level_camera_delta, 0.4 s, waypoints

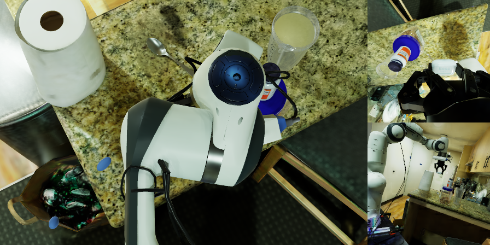R 44 945 308, -7 97 25, -96 1 -29, 60. Camera 1252, 0 96 27, 100 0 0

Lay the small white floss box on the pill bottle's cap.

R588459545499503500460
